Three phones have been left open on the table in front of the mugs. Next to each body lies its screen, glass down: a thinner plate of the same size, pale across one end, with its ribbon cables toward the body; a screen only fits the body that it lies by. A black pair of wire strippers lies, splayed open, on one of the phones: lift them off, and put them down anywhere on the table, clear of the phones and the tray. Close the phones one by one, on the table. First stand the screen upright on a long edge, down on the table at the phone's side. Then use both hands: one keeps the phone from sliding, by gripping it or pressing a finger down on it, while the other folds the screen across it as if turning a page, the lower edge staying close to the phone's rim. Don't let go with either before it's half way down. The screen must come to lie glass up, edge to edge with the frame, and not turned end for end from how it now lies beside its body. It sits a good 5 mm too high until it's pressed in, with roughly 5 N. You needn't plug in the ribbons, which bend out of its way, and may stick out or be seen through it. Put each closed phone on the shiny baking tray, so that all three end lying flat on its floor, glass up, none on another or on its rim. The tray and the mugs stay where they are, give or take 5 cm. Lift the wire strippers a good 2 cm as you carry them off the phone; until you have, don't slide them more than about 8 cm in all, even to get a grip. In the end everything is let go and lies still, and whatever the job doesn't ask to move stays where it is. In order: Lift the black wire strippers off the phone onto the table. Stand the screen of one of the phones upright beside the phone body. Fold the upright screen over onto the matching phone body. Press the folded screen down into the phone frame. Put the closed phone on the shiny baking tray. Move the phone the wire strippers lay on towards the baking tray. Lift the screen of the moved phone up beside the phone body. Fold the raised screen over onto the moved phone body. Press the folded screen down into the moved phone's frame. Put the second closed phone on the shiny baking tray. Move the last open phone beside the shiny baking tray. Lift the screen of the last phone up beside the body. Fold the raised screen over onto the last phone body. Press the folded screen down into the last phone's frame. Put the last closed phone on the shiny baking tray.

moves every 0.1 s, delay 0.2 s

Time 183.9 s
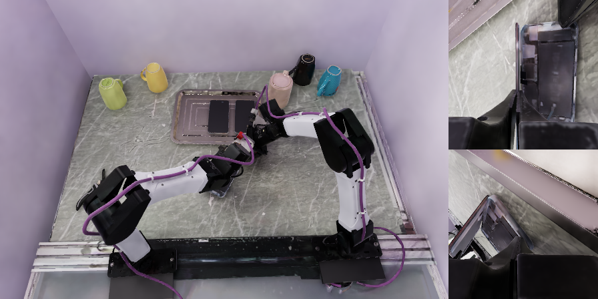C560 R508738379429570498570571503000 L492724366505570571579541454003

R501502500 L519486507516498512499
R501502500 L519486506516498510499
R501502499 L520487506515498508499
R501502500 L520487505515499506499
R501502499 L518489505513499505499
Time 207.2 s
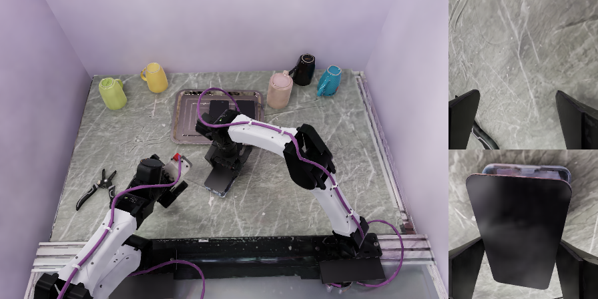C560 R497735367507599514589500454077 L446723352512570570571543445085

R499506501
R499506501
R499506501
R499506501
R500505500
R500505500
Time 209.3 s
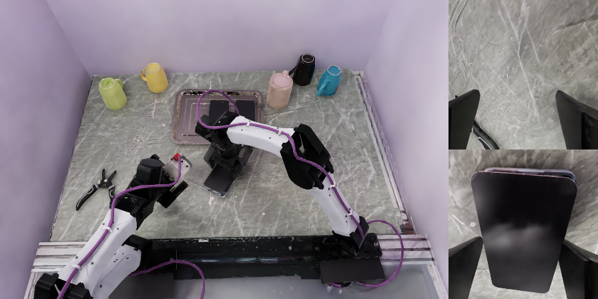C560 R497738367507599514589500454084 L446723352512570570571543445085

R501497501
R501497501
R501497501
R501496501
R501496501
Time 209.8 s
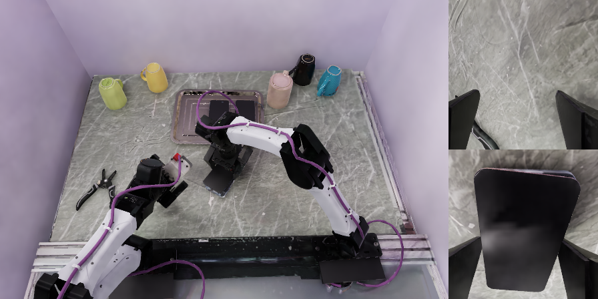C560 R497738367508599513589499454084 L446723352512570570571543445085

R501496501
R501496501
R501495501
R497476504504500504500
R492456506506500509500
R491451506507500510500
R491445506508500511500
R491443506508500511500
R492445505508500511500
R495453504507500508486
R497459502506500506486
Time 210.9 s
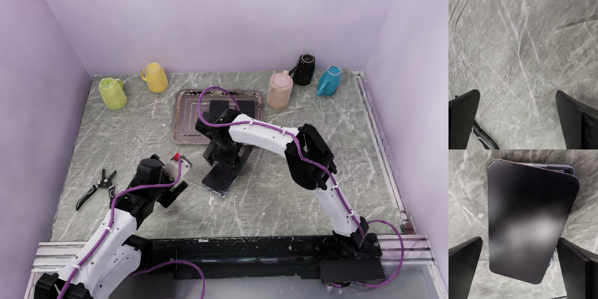C560 R496733368504599516589504454084 L446723352512570570571543445085

R499463502505500504475
R501464501505500503485
R500463502505500503475
R499462503506500504484
R498465504505500504489
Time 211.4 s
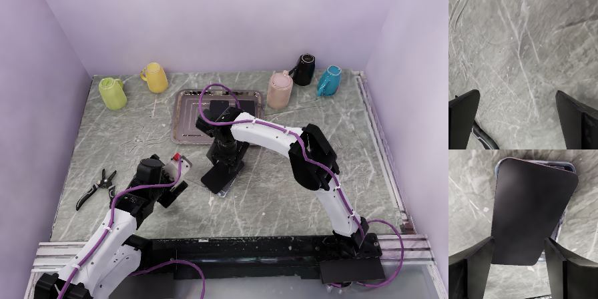C560 R496731368503598517589506454055 L446723352512570570571543445085

R497470504505500504500
R497473503504500504500
R497476503504500504500
R497479503504500503500
R497482503503500503500
R498485502502500502500
R499488502
R499491502
R499493501501500501500
R499493501
R499491501
R498490502
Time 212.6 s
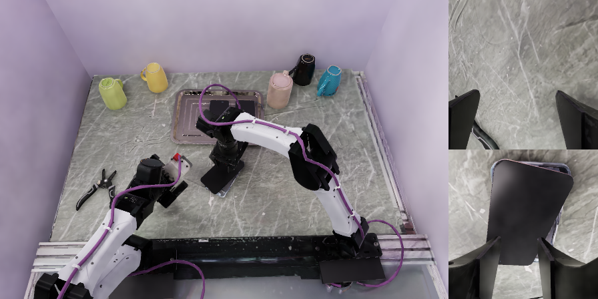C560 R497731368504598517589504454042 L446723352512570570571543445085

R498489501
R498489502
R498489502
R498489502
R498489501
R498489502
R497490502
R498491502
R499492501
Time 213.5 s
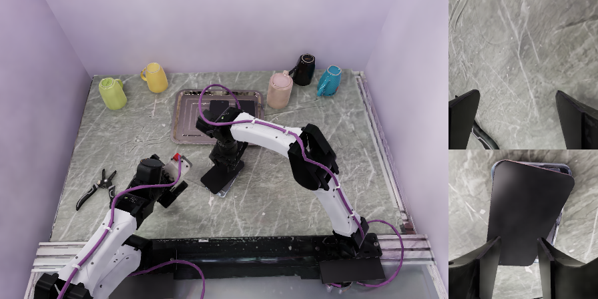C560 R496731368504598517589504454042 L446723352512570570571543445085

R501494500
R501495500
R500495500
R500495500
R500496500
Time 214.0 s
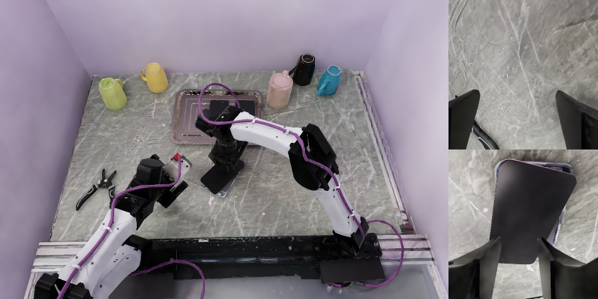C560 R496730368504598518589505454042 L446723352512570570571543445085

hold
hold
hold
hold
hold
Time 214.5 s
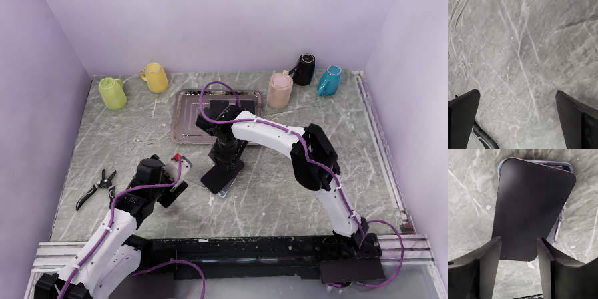C560 R496729368503598519588506454042 L446723352512570570571543445085

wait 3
R501505499499504499508
R501508499498508498508
R501510499497510497506
R501511498497511496510
R500514499496511496510
R501519497495511494533
R501524496494511493527
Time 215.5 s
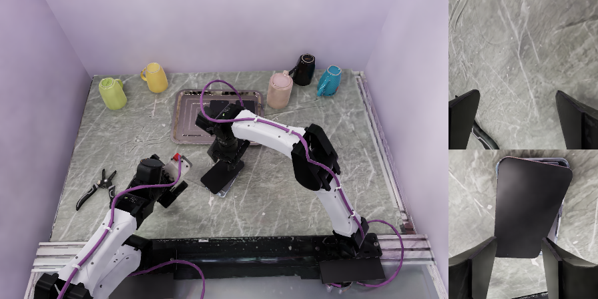C560 R496727368504598518585507447055 L446723352512570570571543445085

R502523495494511493519
R503520494494511494500
R502517494495509495500
R501515496495508495500
R500516496496505496500
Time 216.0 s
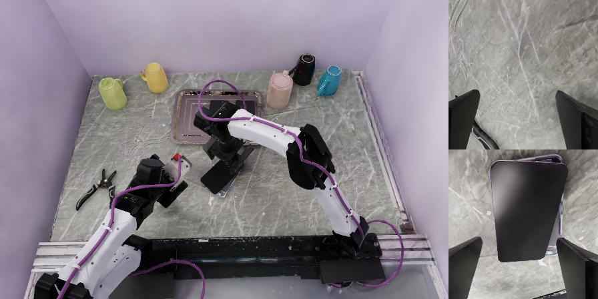C560 R496728369509599515578502438084 L446722352512570570571543445085

R500518496496503496500
R502519495496502496500
R502519495496502496500
R502519495496501496500
R502517495496501496500
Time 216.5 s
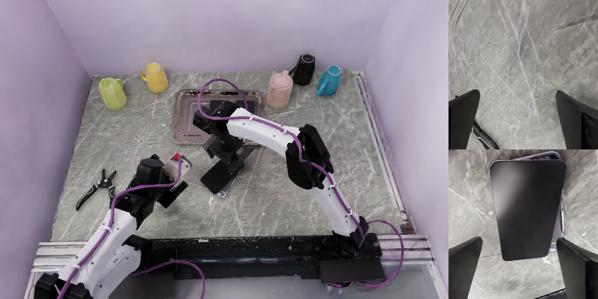C560 R495728369510599514575502434084 L446722352512570570571543445085

R500511496497500498500
R499503497
R497497499
R497496500
R498496500
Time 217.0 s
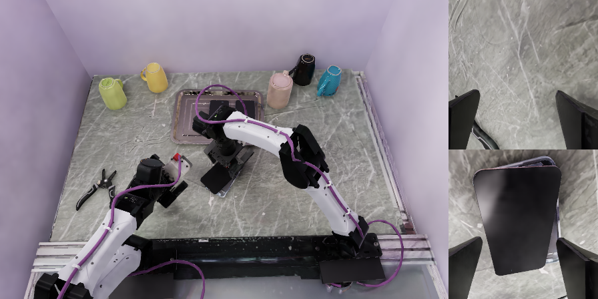C560 R497733368515598510575496434084 L446722352512570570571543445085

R499497500
R500498499
R500498500
R500498500
R500498500
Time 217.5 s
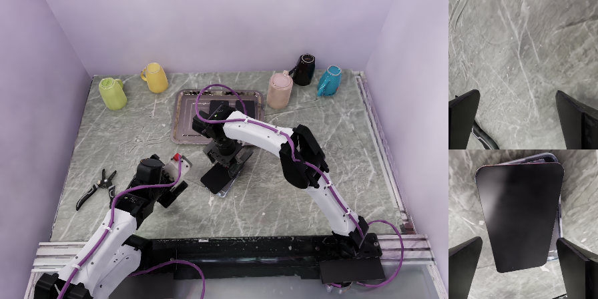C560 R496733368514599510575496433084 L446722352512570570571543445085

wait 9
R501501500
R502504500500500499500
R502507499499500498500
R503510499
R503510499
R503513498498500497500
R504516498498500496500
R504516498498500496500
R504519498497500496500
R505521497497500495500
R505522497497500495500
R505521497497500495500
R505520497497500495500
R504519498497500495500
R504519498497500496500
R504519498497500496500
R503515498498500497500
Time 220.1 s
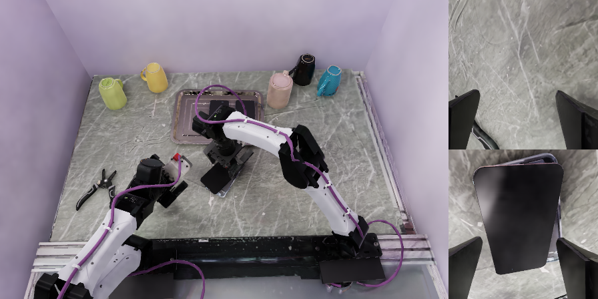C560 R496734367515598509575495434084 L446722352512570570571543445085

R502508499
R501502500
hold
hold
R500500500500500500460
